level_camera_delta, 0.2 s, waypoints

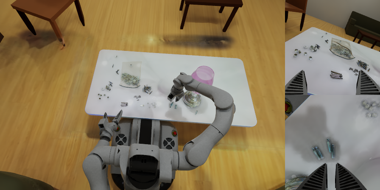R 279 1276 641, 8 99 9, -72 0 70, 19. L -202 1201 492, 10 39 92, 94 -33 3, 119. Camera 1333, 1 88 47, 100 -1 0

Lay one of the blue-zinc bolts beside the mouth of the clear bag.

R496508500500498499499 L500500500500500500499
